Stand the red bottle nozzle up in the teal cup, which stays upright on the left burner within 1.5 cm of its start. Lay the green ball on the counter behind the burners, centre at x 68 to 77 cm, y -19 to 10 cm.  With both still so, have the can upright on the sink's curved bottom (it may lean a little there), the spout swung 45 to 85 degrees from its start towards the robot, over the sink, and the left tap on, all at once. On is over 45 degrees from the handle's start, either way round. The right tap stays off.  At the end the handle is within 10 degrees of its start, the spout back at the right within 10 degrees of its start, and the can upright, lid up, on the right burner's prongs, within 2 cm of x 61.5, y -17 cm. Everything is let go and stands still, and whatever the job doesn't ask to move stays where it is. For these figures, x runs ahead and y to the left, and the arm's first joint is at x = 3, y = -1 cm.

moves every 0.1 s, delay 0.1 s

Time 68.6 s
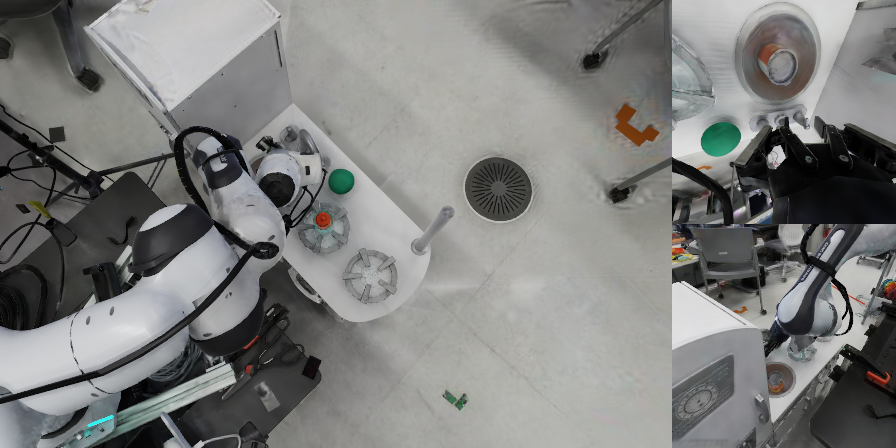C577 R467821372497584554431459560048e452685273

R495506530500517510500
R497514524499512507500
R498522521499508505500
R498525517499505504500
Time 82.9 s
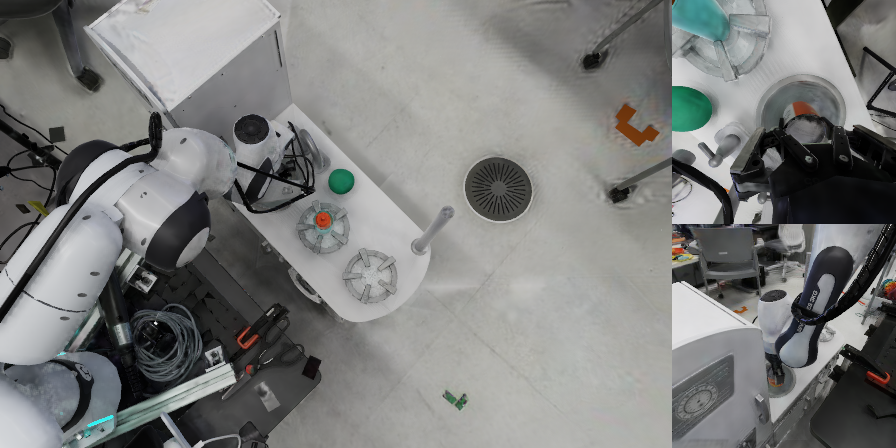C577 R458840355500600500401500484065e429682297

hold
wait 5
R500481495
R499460488
R504440482501503500490
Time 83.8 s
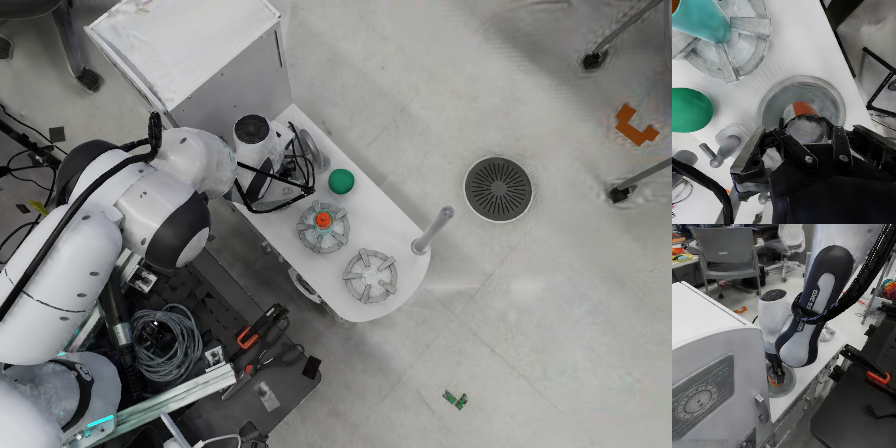C577 R459838355500600499401500484065e430678297

R509426477501507500490
R515422473502511500490
R518423468502513501490
R521429464502514501490
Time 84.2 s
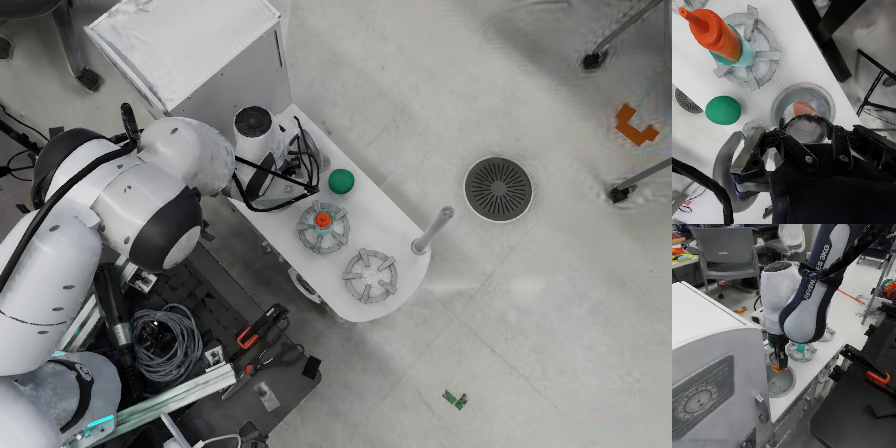C577 R465818350502600500400502492065e431661292

R522434461502515502490
R526443459503515502490
R529449458503516502490
R529462460503514502490
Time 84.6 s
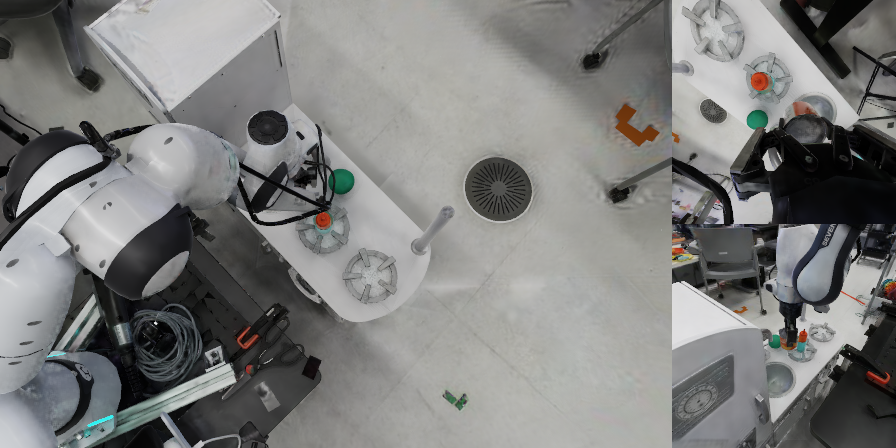C577 R476801339503600502400502508065e434646283

R528473464502513503490
R526481469502511503490
R527492474503509502490
R530499477503508502490
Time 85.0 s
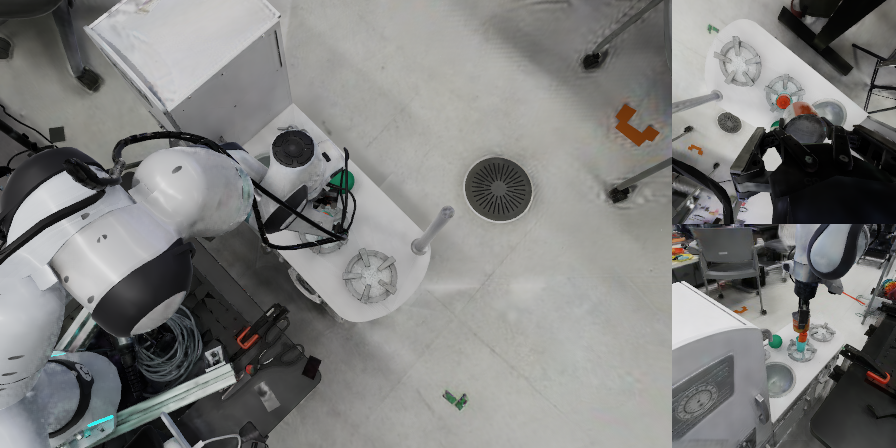C577 R487795327502600502402502521065e437640275

R532504479503508502490
R525505487503505502490
R527510488503505501490
R529516488503506501490
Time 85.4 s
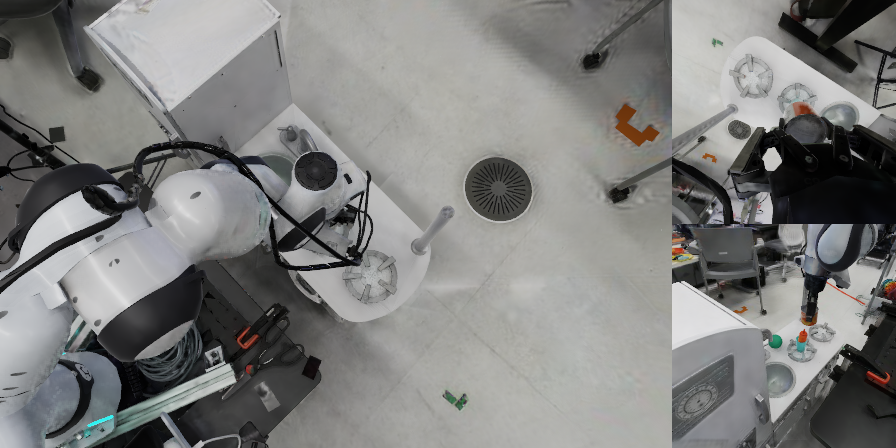C577 R495795319502600502405502530065e441641270

R533522485504507501490
R529520489504505501490
R531524488504505501490
R532526488504506500490
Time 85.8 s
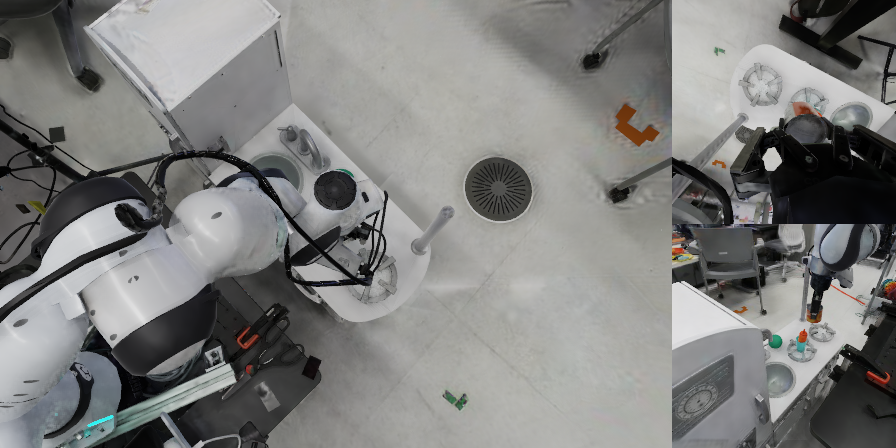C577 R502799311502600503407501537065e445644267

R534530487504507500490
R528526492504505500490
R529529491504505500490
R530532490504506499490
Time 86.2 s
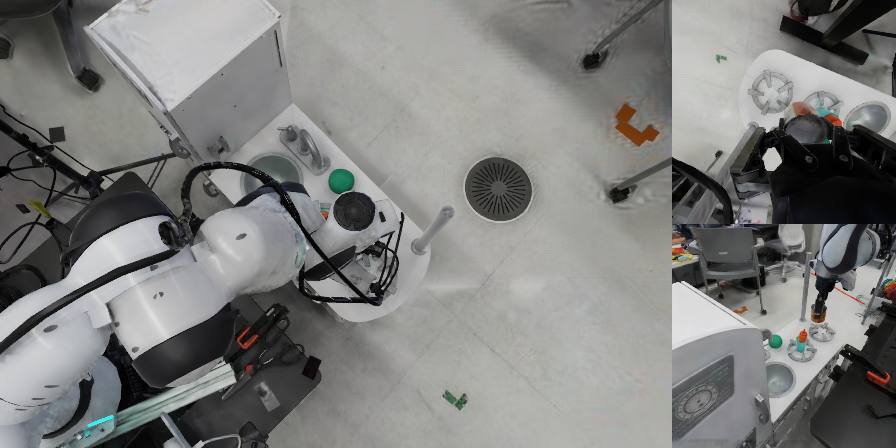C577 R509804305501600503410500544065e450650264

R533535487504507499490
R527530492504505499490
R528533490504503499490
R528536489504501499490
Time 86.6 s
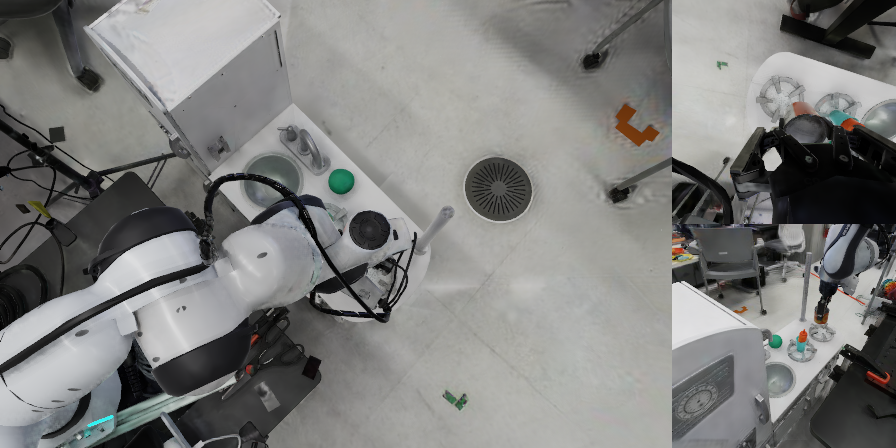C577 R515812299501600504414499551065e454657262

R526534492504500498490
R523535493504500499490
R519534496504499499490
R515527502504499498490
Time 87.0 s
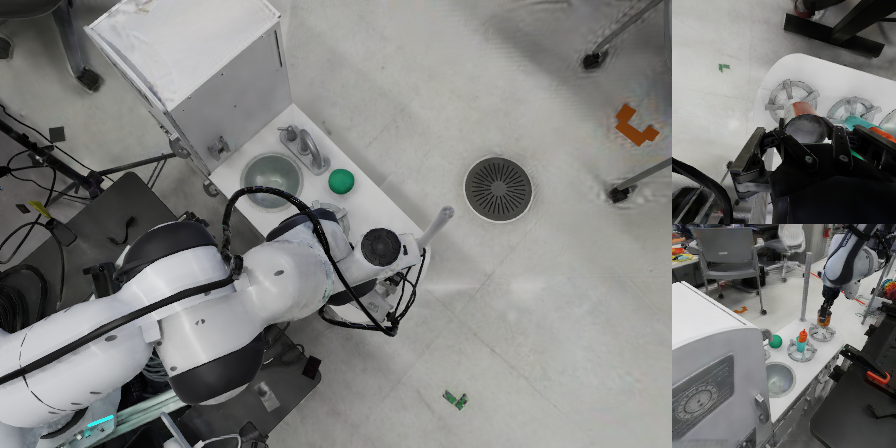C577 R520819294501600504414499552065e457664259

R511526506504499498490
R509524508504499498490
R508521509504498498490
R508520508504498498490
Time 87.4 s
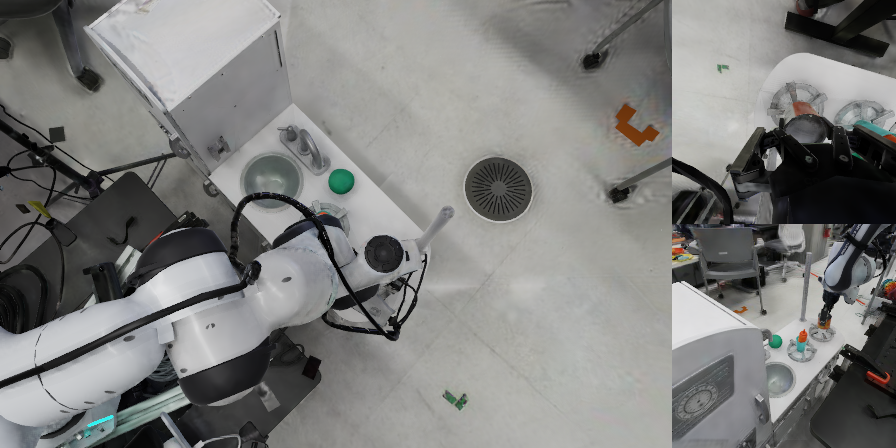C577 R521825293501600504415499552065e458669259

R508519508504498498490
R508518507504499498490
R508518507504499498490
R505512506504499498490
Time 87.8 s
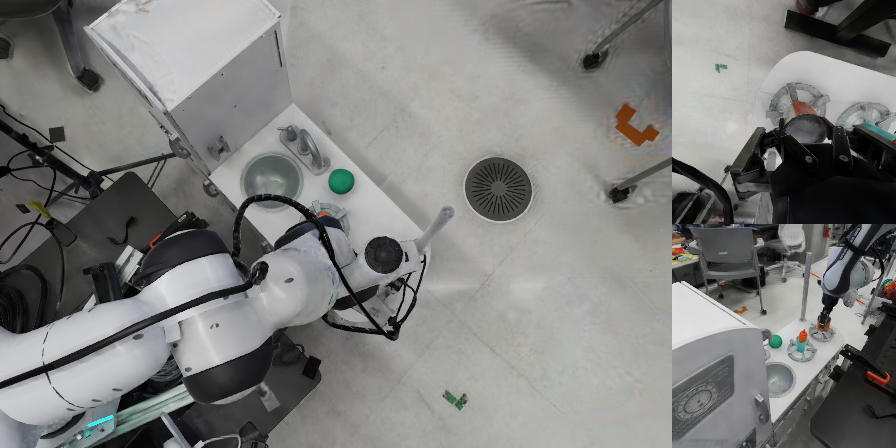C577 R521828293500600504414498552065e458672259

R503507505504499498490
R503505505504499498516
R504504505503499498516
R503504505503499498516
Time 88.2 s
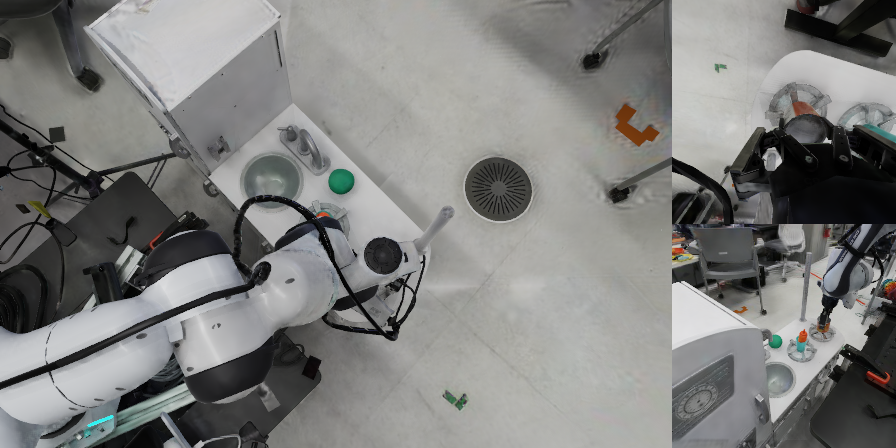C577 R521828293501600504414498552070e458673259

R503504505503499498510
R503504505503499498500
R503504505503499498500
R502505504503499498500
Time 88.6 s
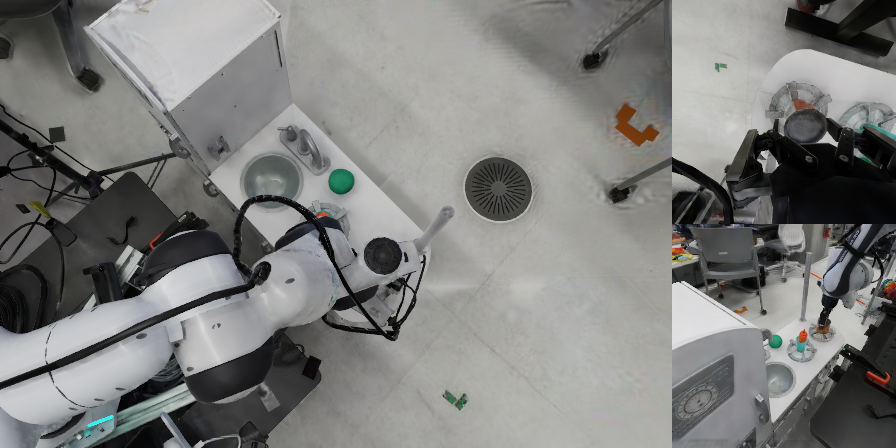C577 R521828294502600505414499551081e458673259

R501505503
R500504501
R501502500
hold
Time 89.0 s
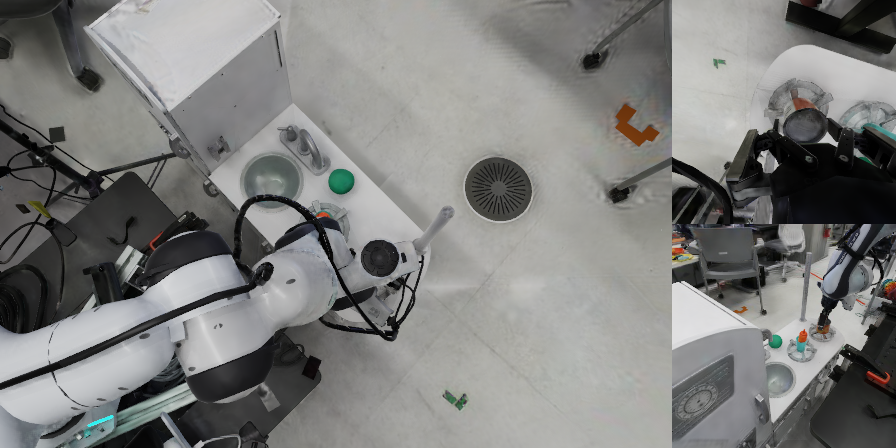C577 R521830294503600507414499551081e458674259

R502499500
hold
hold
hold
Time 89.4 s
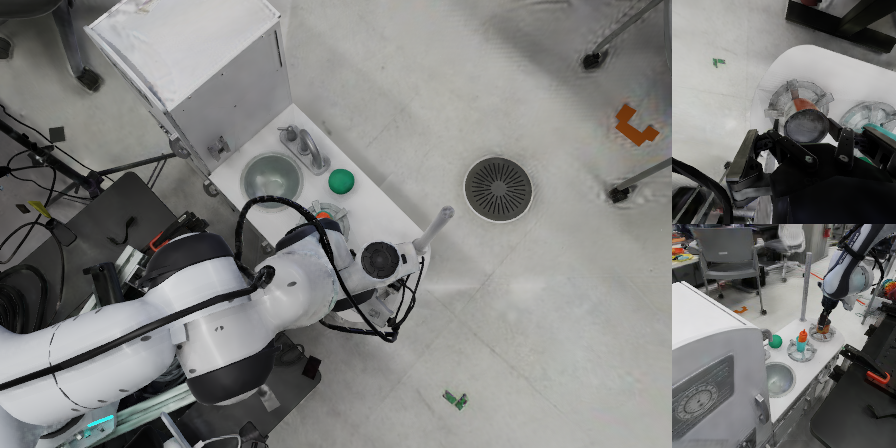C577 R521830294503600507414499551081e459674259

hold
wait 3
R492481497
R485462493
R482444491
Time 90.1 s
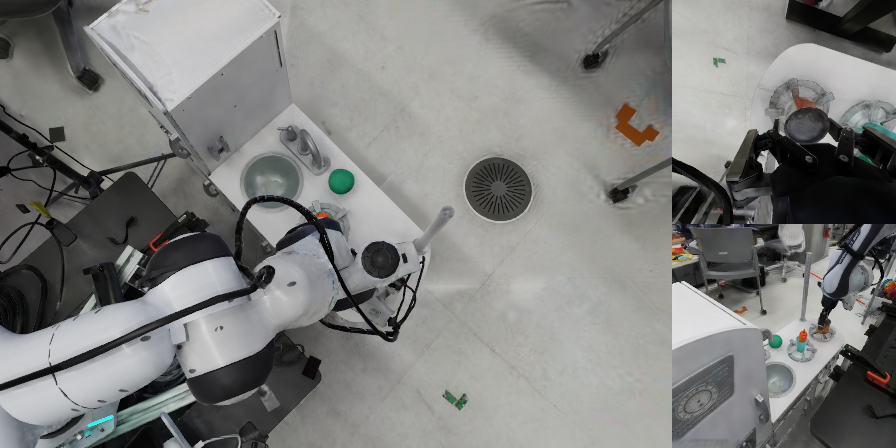C577 R522827295503600507414499551081e458669258

R479430489
R479425488499500501505
R478426487499500502505
R478436487499501503505
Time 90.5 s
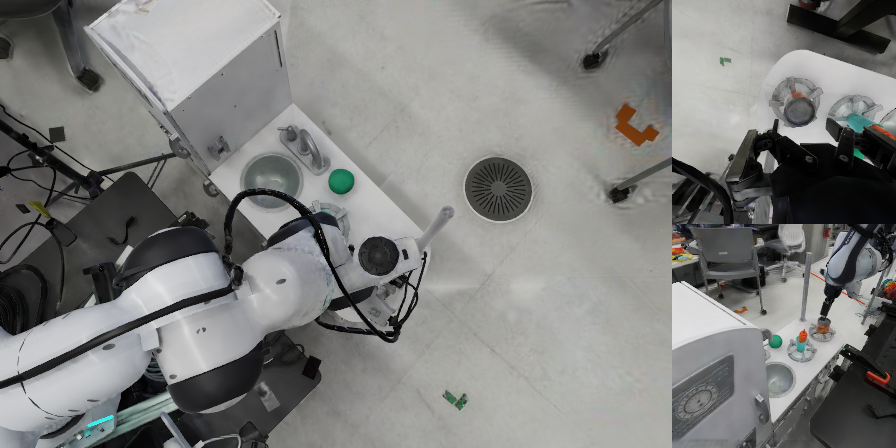C577 R521811294505600508413501550086e456658257

R478446487499501503500
R483462490499501503500
R487475493499501503500
R489485494499501503500
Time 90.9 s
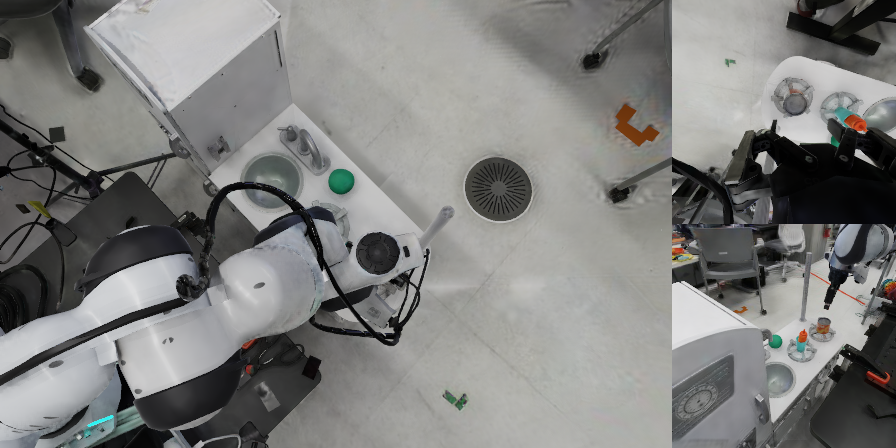C577 R520798293505600508414500550086e452647255

R489491495499500503500
R489494495
R489494495
R490494495
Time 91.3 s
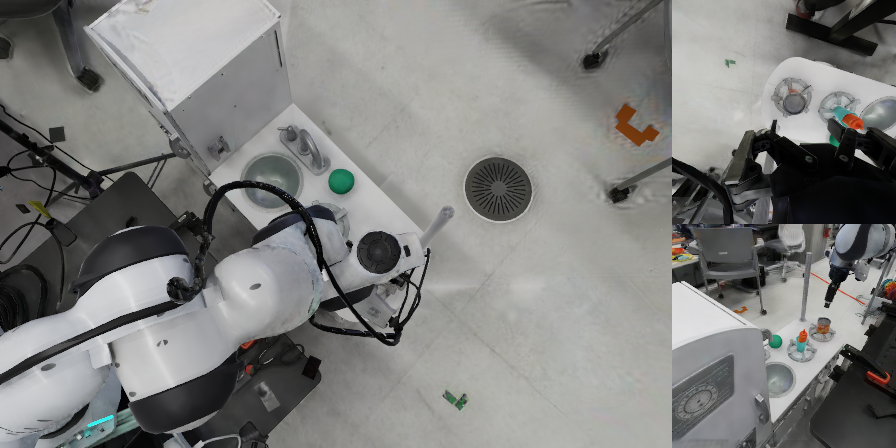C577 R520798293504600508414500550086e452646254

R490494494
R492493495
R494494496
R497495498
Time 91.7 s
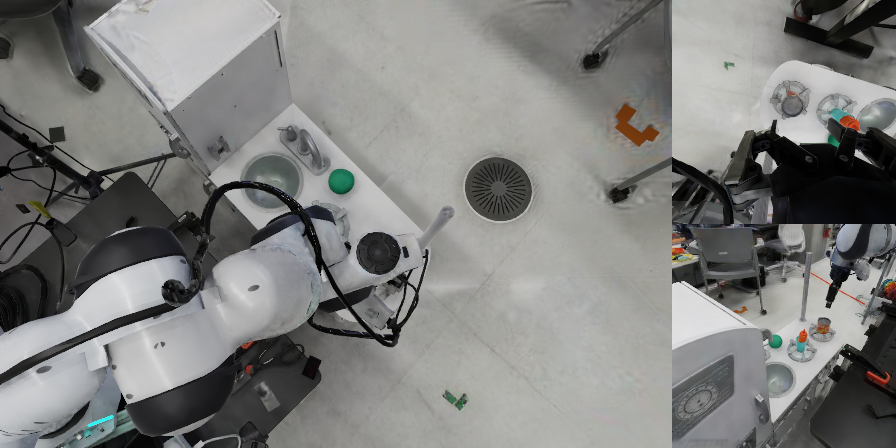C577 R518797292502600507414498550086e451644254

R498498499
hold
hold
R501502501
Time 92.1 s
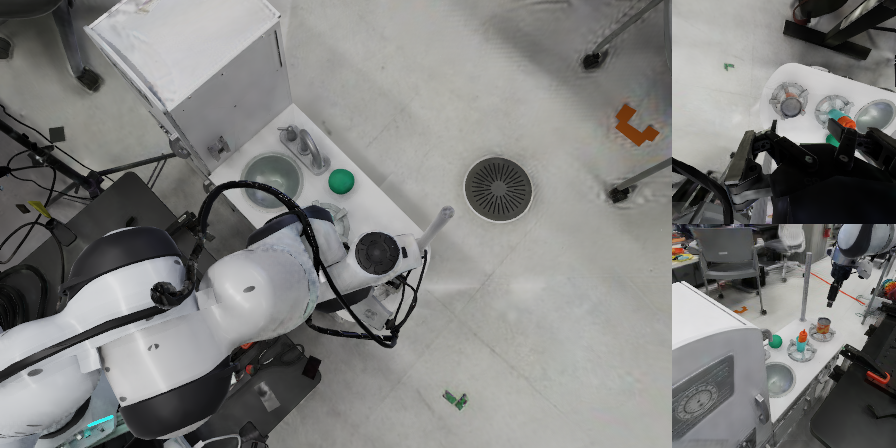C577 R517796291502600507414498550086e450643253

R502502501
R502502501
R502501501
R502501501
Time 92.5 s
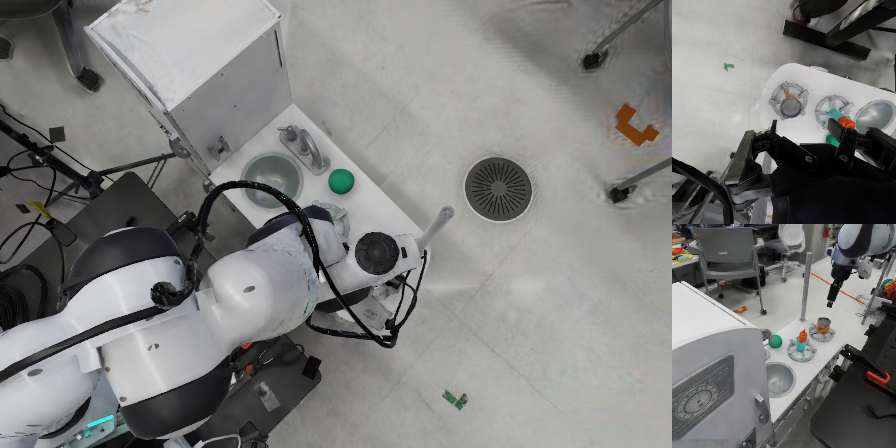C577 R517796291502600507414498550086e450643253

R502501501
R502502501
R502501501
R502501501
